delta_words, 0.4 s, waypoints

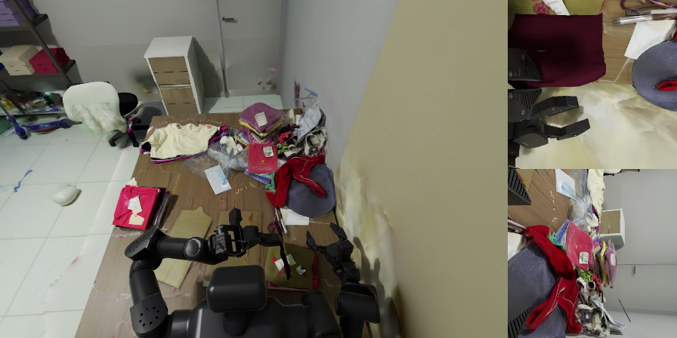R 252 964 474, -31 24 92, 95 2 32, 108. L 72 897 377, 77 62 16, 61 -79 7, 9. Camera 1187, -2 77 64, 100 3 0

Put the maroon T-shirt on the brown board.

L left 31 up 3 away 19 cw 2 tipright 3 close 9
